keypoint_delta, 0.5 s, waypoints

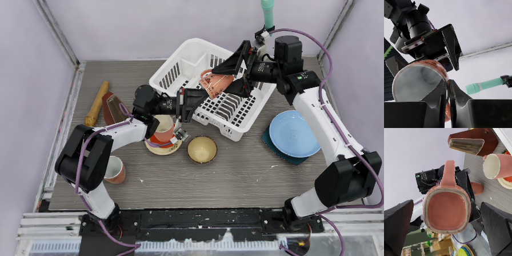R 72 606 510, -87 30 39, 34 94 5, 89. L 33 653 490, 99 -10 -9, 12 89 43, 5. Camera 944, -2 87 50, 100 2 0

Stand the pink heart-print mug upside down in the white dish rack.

R499498503526562510480435504 L500499500499495498500505503
